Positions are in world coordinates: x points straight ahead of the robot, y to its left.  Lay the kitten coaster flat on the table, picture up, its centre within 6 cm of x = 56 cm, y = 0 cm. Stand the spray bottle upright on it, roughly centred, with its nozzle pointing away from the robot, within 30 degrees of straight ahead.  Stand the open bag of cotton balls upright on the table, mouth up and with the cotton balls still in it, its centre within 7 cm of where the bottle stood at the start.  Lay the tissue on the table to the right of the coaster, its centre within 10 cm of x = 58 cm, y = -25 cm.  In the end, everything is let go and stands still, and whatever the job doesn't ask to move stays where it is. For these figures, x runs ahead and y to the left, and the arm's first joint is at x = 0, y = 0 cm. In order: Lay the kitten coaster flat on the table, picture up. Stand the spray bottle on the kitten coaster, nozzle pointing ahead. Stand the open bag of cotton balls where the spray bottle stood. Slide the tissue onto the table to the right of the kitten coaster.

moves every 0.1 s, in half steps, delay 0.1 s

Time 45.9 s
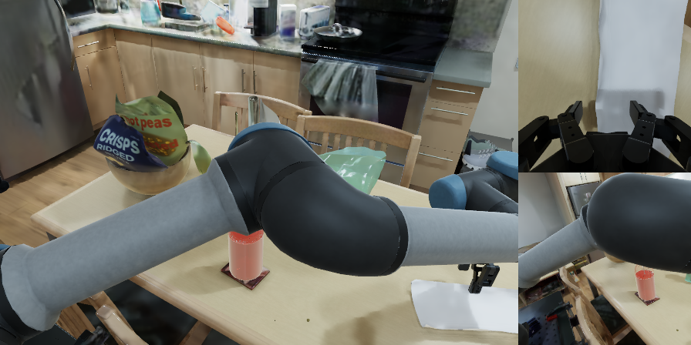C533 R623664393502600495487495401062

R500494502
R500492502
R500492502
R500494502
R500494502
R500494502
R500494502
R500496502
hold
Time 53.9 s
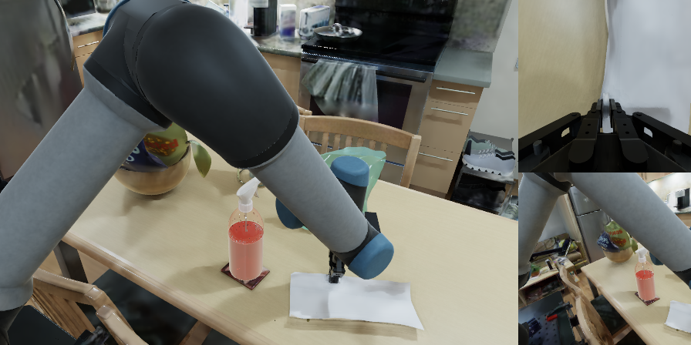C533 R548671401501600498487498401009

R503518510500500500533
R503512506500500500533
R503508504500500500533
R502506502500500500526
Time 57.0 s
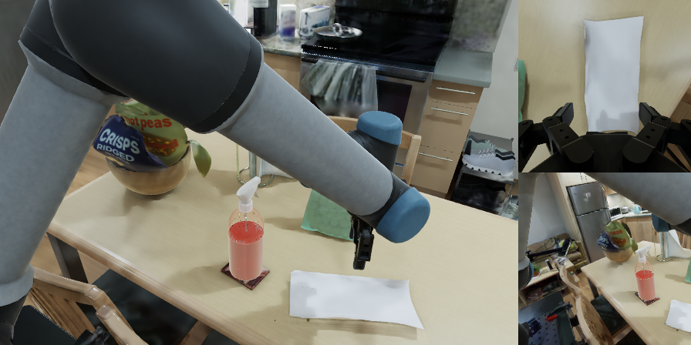C533 R555642391501600498487499401085

hold
hold
hold
hold
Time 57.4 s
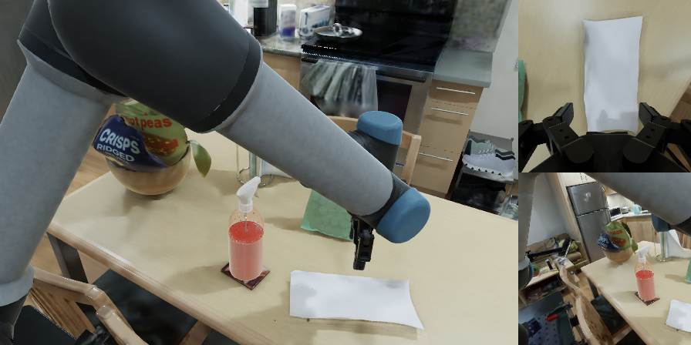C533 R555642391501600498487499401085

hold
hold
hold
hold
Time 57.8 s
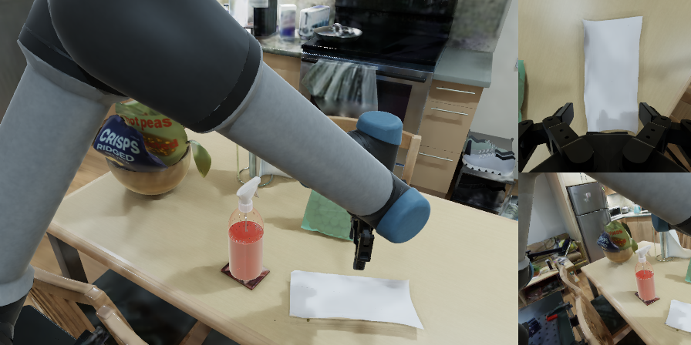C533 R555642391501600498487499401085

hold
hold
hold
hold
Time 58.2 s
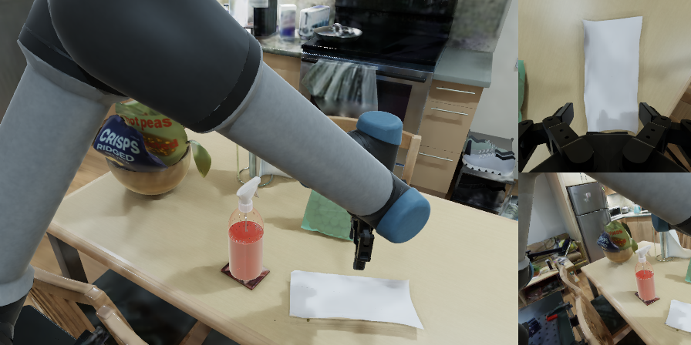C533 R555642391501600498487499401085

done
